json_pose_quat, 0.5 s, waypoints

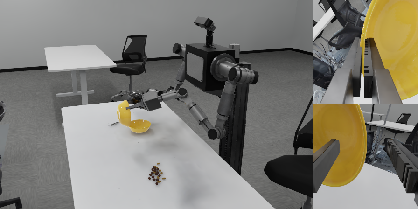R 523 -17 217, 87 50 -2, 49 -86 11, 43. L 539 116 259, 92 -28 -29, -40 -65 -64, 3. Camera 940 1680 869, -32 -88 -34, -94 34 0
{"right": {"position": [0.523, -0.017, 0.217], "rotation": [0.142, -0.678, -0.221, -0.686], "gripper": 0.043}, "left": {"position": [0.539, 0.116, 0.259], "rotation": [0.131, -0.698, 0.395, -0.583], "gripper": 0.003}}

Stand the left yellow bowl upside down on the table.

{"right": {"position": [0.551, -0.001, 0.218], "rotation": [0.143, -0.678, -0.220, -0.686], "gripper": 0.031}, "left": {"rotation": [0.130, -0.698, 0.395, -0.583], "gripper": 0.000}}
